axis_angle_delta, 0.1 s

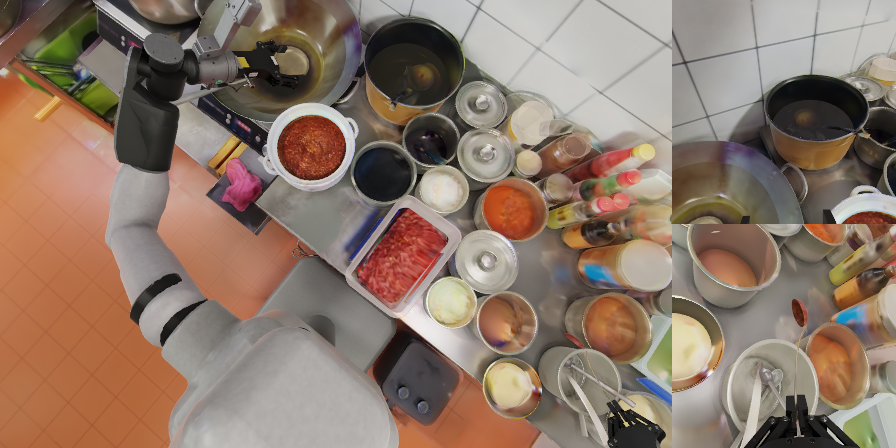R 330 -500 433, 52 46 -72, 85 -25 46, 2. L 469 426 483, 76 -31 -57, -38 -92 -1, 70. Camera 173 63 1187, 13 10 -99, 63 -78 0

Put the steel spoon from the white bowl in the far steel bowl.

right position: -1.8 -5.4 0.3; rotation: -0.91 -0.39 0.11 4.9; gripper: 0.0
